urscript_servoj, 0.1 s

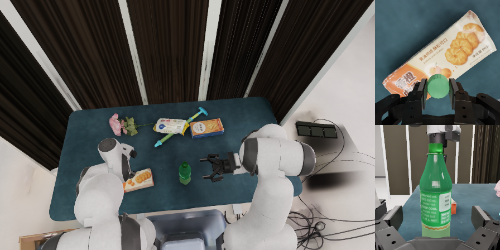R joints -2 24 -12 -145 76 83 145, 348 -79 144, -6 100 -1, 100 6 0, 85. L joints 20 -24 -12 -167 -8 144 -5, 325 307 142, 0 0 -100, -40 -92 0, 27. Camera -83 17 1212, 55 -2 -83, -3 -100 1
servoj([-0.0285, 0.4140, -0.2014, -2.5358, 1.3180, 1.4472, 2.5291]) # right
rq_move(1) # right
servoj([0.3432, -0.4216, -0.2024, -2.9214, -0.1440, 2.5050, -0.0938]) # left
rq_move(175) # left

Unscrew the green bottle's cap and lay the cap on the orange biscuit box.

servoj([-0.0479, 0.3510, -0.2319, -2.5433, 1.2617, 1.4219, 2.5757]) # right
rq_move(0) # right
servoj([0.3432, -0.4216, -0.2024, -2.9214, -0.1418, 2.5050, -0.0938]) # left
rq_move(255) # left
